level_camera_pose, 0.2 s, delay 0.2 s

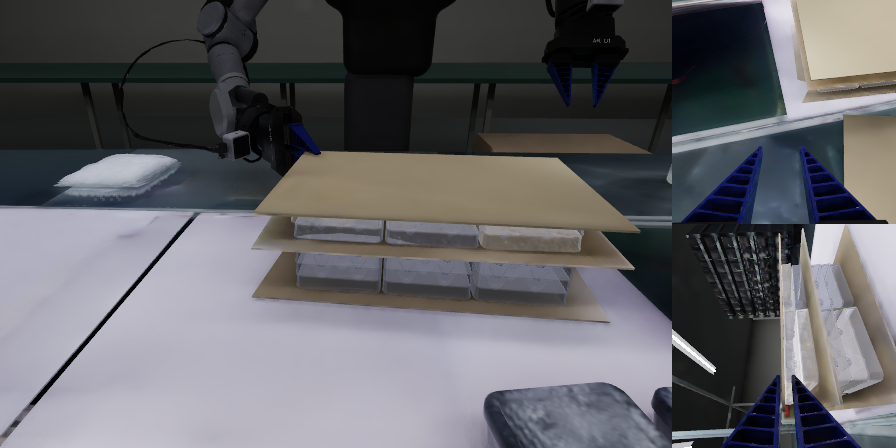R -35 187 650, 48 0 -88, 1 100 0, 14. L 408 114 727, -16 73 -66, -97 0 24, 39. Camera 298, 0 42 91, 100 1 0
R491547413548500412501600500014 L602528432484573434403500524039

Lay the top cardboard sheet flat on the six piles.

R489547417549500413500600500015 L602529432484573434403500524040
